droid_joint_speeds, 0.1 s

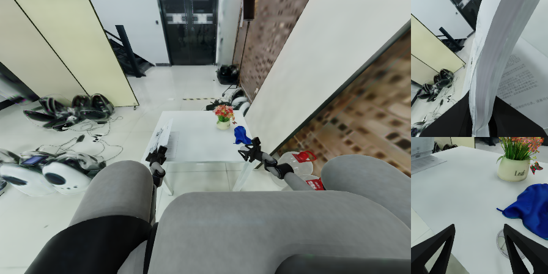R joints 16 42 -6 -105 21 0 -28, 521 -184 79, 73 60 -34, 63 -77 0, 68. L joints 20 16 14 -91 -25 -12 3, 532 369 62, 97 19 -16, 5 -78 -62, 15. Torso joints 684. Base. Camera 63 58 661, 70 0 -72, -1 -100 0

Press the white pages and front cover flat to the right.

[0.00, 0.00, 0.00, 0.00, 0.00, 0.00, 0.00, 0.23, 0.00, 0.00, 0.00, 0.00, 0.00, 0.00, 0.00, 1.00, 0.000, 0.000, 0.000, 0.00]
